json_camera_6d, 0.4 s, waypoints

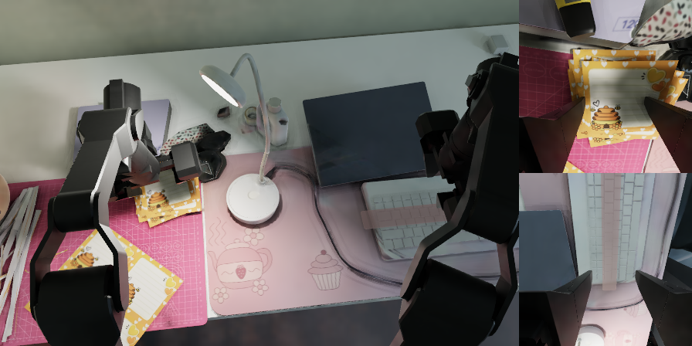R 286 25 729, 1 48 88, 11 87 -47, 52. L -189 23 839, 9 33 94, 96 -28 1, 68. Camera 773, 0 -48 -88
{"right": {"position": [0.286, 0.025, 0.729], "rotation": [0.994, -0.097, 0.045, 0.106, 0.874, -0.474], "gripper": 0.052}, "left": {"position": [-0.189, 0.023, 0.839], "rotation": [-0.263, -0.902, 0.342, 0.961, -0.277, 0.009], "gripper": 0.068}}

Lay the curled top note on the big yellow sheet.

{"right": {"position": [0.286, 0.025, 0.729], "rotation": [0.994, -0.098, 0.045, 0.107, 0.874, -0.473], "gripper": 0.052}, "left": {"position": [-0.191, 0.018, 0.823], "rotation": [-0.267, -0.902, 0.340, 0.960, -0.280, 0.011], "gripper": 0.061}}
